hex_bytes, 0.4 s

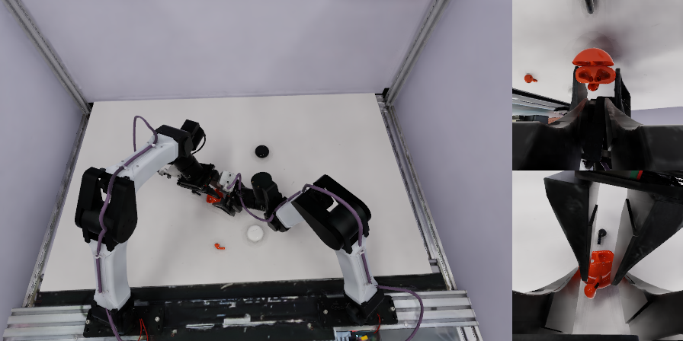R -117 876 417, -93 24 29, 26 -13 96, 49. L -117 845 416, 32 94 -13, 40 -1 91, 22. Camera 918, 0 86 50, 100 0 0

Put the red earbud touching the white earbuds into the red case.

800800800800800800EAA7E17E58847EC7B27CCBCC
